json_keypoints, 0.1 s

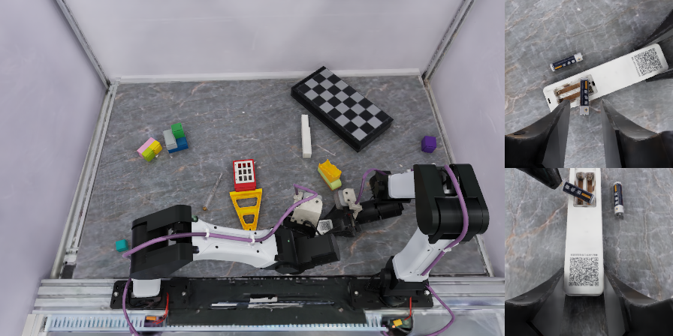R 180 -162 18, -10 93 -36, 99 10 0, 36. L 151 -77 68, 76 -18 -62, -26 -97 -3, 29. Camera -164 13 955, 49 3 -87, 0 -100 -3
{"right": {"points": [191.4, -273.5, 62.2, 152.0, -165.2, 18.5, 207.7, -159.5, 18.3]}, "left": {"points": [59.7, -55.0, 143.1, 144.5, -100.9, 67.6, 157.2, -53.3, 69.1]}}

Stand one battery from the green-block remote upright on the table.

{"right": {"points": [192.1, -274.2, 62.0, 165.3, -165.8, 15.8, 194.2, -162.7, 15.5]}, "left": {"points": [60.0, -55.3, 137.2, 144.5, -101.7, 61.6, 157.5, -53.6, 63.0]}}
